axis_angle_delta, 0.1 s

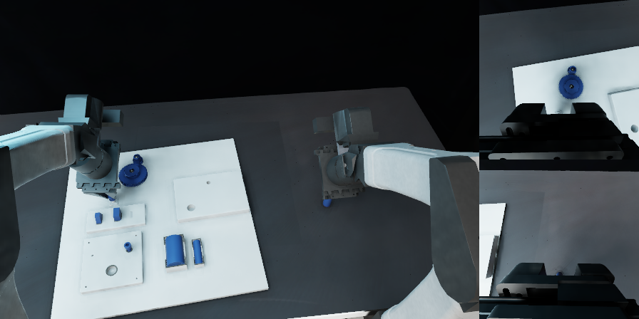R 330 -256 37, 56 -1 -83, -2 -100 -1, 13. L 396 194 37, 44 -5 -89, -14 -99 -1, 10. Camera -115 0 707, 64 -10 -76, -15 -99 0

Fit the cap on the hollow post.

right position: 0.0 0.0 0.0; rotation: -0.14 0.97 0.18 0.1; gripper: 0.0
left position: 0.0 0.0 0.0; rotation: 0.14 0.99 -0.01 0.2; gripper: 0.0
